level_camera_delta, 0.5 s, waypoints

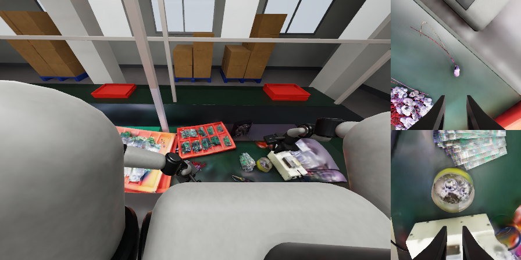R 432 496 327, -10 100 0, -3 0 100, 14. L -39 605 216, 2 100 -2, -75 0 -67, 19. Base. Camera 669, 1 72 70, 100 -1 0

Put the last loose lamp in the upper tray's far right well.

R500500500500500500501 L502551497499502501502 B500500500
